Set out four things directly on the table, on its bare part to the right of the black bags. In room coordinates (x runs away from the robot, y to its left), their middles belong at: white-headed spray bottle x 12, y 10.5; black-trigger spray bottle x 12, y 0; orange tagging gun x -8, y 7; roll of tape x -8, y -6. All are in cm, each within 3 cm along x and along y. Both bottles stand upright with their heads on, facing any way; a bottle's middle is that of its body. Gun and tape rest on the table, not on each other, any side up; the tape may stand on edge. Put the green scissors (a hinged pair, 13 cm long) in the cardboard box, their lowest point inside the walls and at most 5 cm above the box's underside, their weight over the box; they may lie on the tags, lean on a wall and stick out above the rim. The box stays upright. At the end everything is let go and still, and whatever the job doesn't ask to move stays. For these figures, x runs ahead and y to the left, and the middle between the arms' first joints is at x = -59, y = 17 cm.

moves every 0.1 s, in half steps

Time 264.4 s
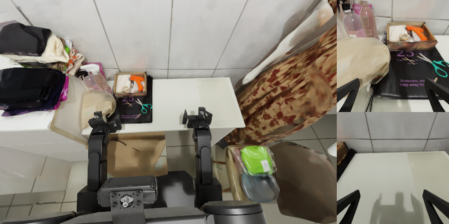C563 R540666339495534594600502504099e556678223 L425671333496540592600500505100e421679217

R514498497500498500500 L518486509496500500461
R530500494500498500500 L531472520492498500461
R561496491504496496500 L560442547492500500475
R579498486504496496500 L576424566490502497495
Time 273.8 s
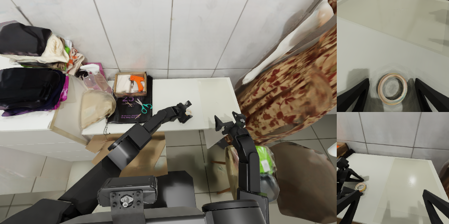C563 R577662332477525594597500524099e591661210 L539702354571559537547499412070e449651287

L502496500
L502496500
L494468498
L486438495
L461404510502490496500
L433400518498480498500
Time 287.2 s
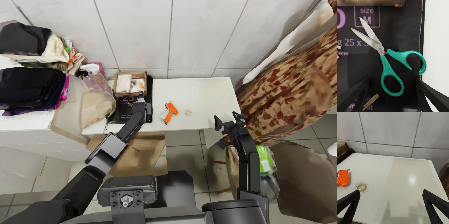C563 R577662332477525594597500524099e591661210 L466699355497592539600499508071e423661276

L502506494
L500504496
L500502496
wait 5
L500504498
L500504498
hold
hold
L500502498500500500495
L500502498500500500495
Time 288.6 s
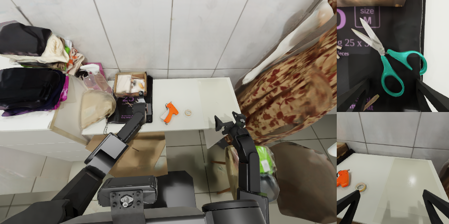C563 R577662332477525594597500524099e591661210 L466699355497592539600500508067e422661276

L502502498500502500490
L504502498500502498490
L502502498500500500490
L498502500498498500490
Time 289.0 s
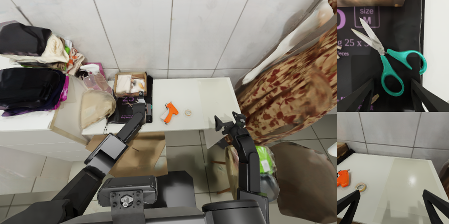C563 R577662332477525594597500524099e591661210 L466699355497592540600500507052e422661276

L500502500498500500490
L498502500500500500490
L498502500500500500490
L500502500500500500490
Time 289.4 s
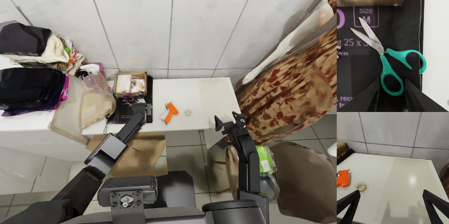C563 R577662332477525594597500524099e591661210 L466699354497592540600500507037e422661276

L500502500498500500490
L500502500498500500490
L498502502500500500495
L498502502500498500495
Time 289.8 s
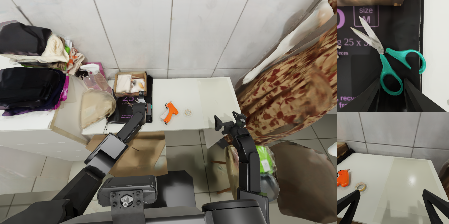C563 R577662332477525594597500524099e591661210 L466699354497592540600500507035e422661276

L500476492500500500495
L499452484498500500505
L502406492
L502366508510502499500
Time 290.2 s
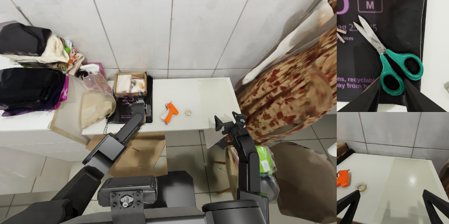C563 R577662332477525594597500524099e591661210 L466694348497595531600501508035e420659277

L489360557516514497500
L473370599518526497500e448416571
L443420621512530499500e442408569
L416458638512530507500
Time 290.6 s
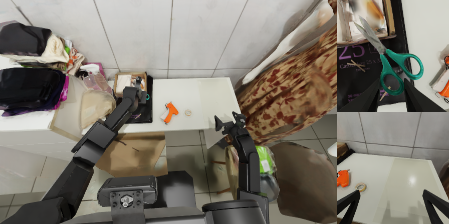C563 R577662332477525594597500524099e591661210 L462677365507592538599499484035e412646288

L415486632504530504500
L419490632500530502500
L423506618502520502500
L437530599502512502500
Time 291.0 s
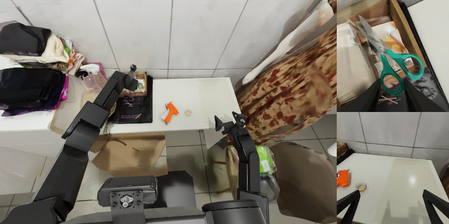C563 R577662332477525594597500524099e591661210 L449679388515592537592501462035e410631297

L478562545
L506572508494498502500
L516544501
L512522503
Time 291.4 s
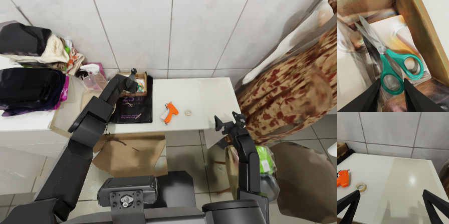C563 R577662332477525594597500524099e591661210 L449691390516592535592498462035e417627302

L508502506
L506498504
L506498502
L506498502
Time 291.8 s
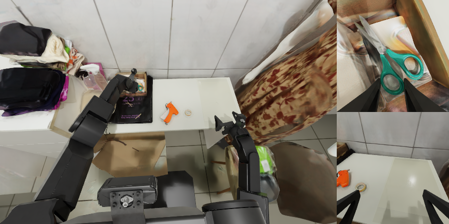C563 R577662332477525594597500524099e591661210 L449691391516592535592498462035e417627302

L506498502
L506498502
L506496502
L506496502
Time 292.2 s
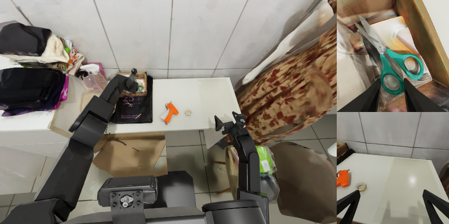C563 R577662332477525594597500524099e591661210 L449691391516592535592499462035e417627302

L506496502502502502514
L506498500502500500509
L506498500500500500506
L504498498
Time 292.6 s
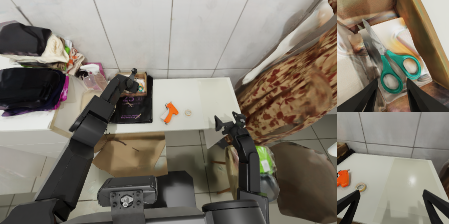C563 R577662332477525594597500524099e591661210 L449691391515592536592500462044e418627302

hold
hold
L502474506
L501446510
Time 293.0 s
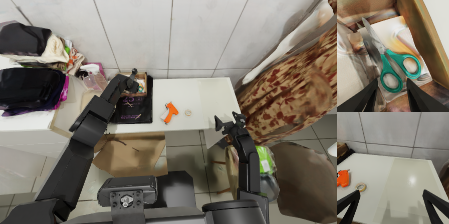C563 R577662332477525594597500524099e591661210 L449691390514593533592500461044e417627302

L491412516512488495500
L479386519525476491500
L462402506533466490500
L456438492535458490500
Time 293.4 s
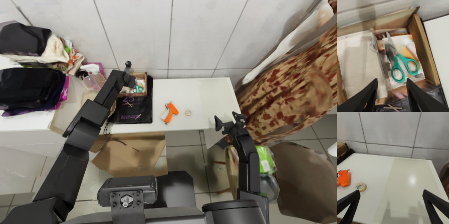C563 R577662332477525594597500524099e591661210 L444676391508588547598501482044e410632297

L463458482536458492500
L465458482538458494500
L459450486538456498500
L455452486538454500500
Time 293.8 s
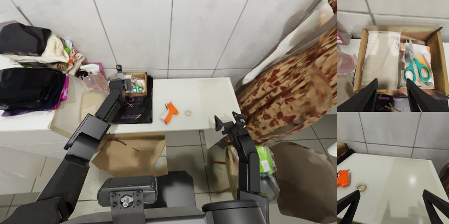C563 R577662332477525594597500524099e591661210 L436672386488574566599502515044e408644288

L457458486536454504500e520542473
L459464482534456506500
L463468484532456504500
L447468485532454510500
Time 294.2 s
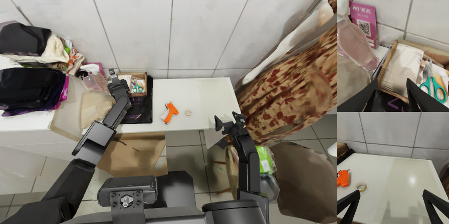C563 R577662332477525594597500524099e591661210 L427666382460555573588502547044e413651284

L422476490527454512500
L410488491523456513500
L410500495515464513500
L424506498508476508500
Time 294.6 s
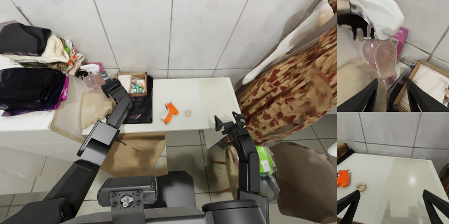C563 R577662332477525594597500524099e591661210 L414663381438538569574500567044e416652284

L454504499502486502500
L474498501500492498500
L486494503
L486490503
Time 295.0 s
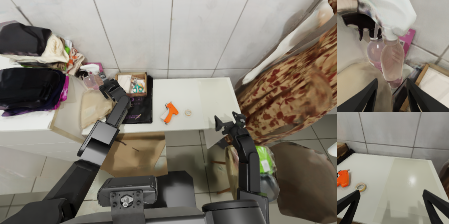C563 R577662332477525594597500524099e591661210 L411664381435538566572502569044e416652284

L486490503
L486488503
L490492503
L492492504
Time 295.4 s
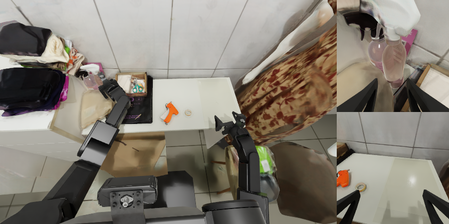C563 R577662332477525594597500524099e591661210 L410665381435538566571501570044e416652284

L494490504
L498492504
L498494502
hold
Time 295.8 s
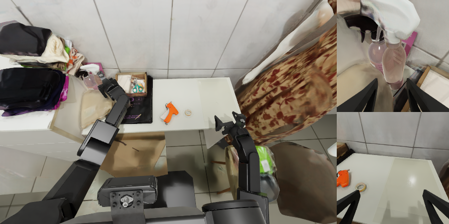C563 R577662332477525594597500524099e591661210 L409663381435538566571501570044e416652284

hold
hold
L491510516502500500539
L480518533502500500539
L466530540496498500525
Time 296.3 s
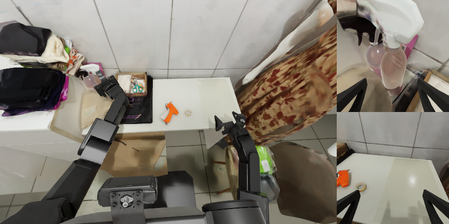C563 R577662332477525594597500524099e591661210 L406665385435536567571499570079e417651286

L464532542496500500506
L458532538
L458536532
L473530523
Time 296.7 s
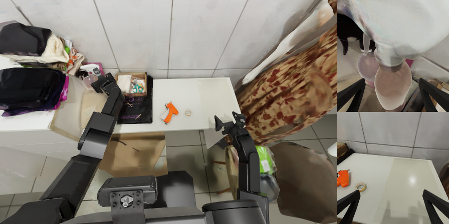C563 R577662332477525594597500524099e591661210 L398669393435536567571500570082e418646290

L483522515
L496514506
L502510500
L506504500
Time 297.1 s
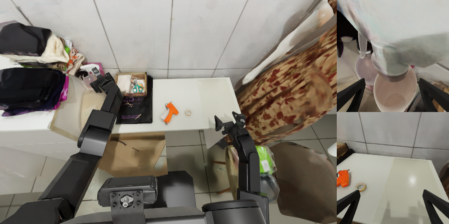C563 R577662332477525594597500524099e591661210 L396671395434537566571501570082e418644292

L506504500
L506506500
L506506500
L504504500
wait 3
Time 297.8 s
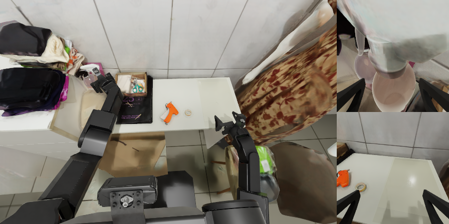C563 R577662332477525594597500524099e591661210 L397671395435537566571501570082e419644292

L500500500500500500460
L500500500500500500460
L500500500500500500460
L500500500500498500460
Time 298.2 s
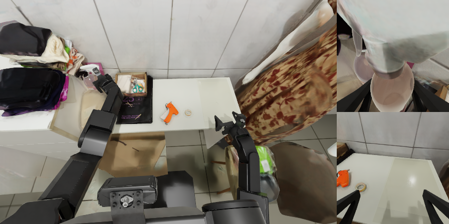C563 R577662332477525594597500524099e591661210 L397671395435537566571501570056e419644292

L500500500500498500460
L500500500500500500460
L502476500
L502452500
